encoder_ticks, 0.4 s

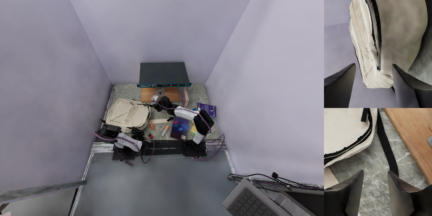R joints 44 97 62 4 -7 -17, 335 38 145, 52 69 -51, 85 -50 19, 37. L joints -106 83 32 -78 -60 -45, 114 216 111, 92 7 -39, -39 -5 -92, 55. Camera -180 12 975, 51 -3 -86, -2 -100 3
2551,3156,2756,2093,1967,1852,37,845,2996,2409,1157,1363,1538,55

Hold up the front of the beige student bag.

2540,3336,2982,2001,1854,1764,36,843,2997,2411,1139,1364,1532,56
